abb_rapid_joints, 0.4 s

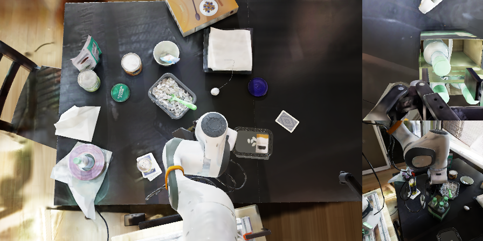R joints -17 -5 -2 -151 0 146 56, 403 -135 206, 0 0 -100, 96 28 0, 48. Camera 283 -24 1352, 18 -4 -98, -20 -98 0
MoveAbsJ [-16.8,-5.5,-1.9,-151.1,-0.2,146.2,56.4], vmax, fine, tool0;
g_MoveTo 47.9;

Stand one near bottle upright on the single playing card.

MoveAbsJ [-17.3,-4.6,-1.5,-150.2,-0.3,145.5,55.5], vmax, fine, tool0;
g_MoveTo 47.6;
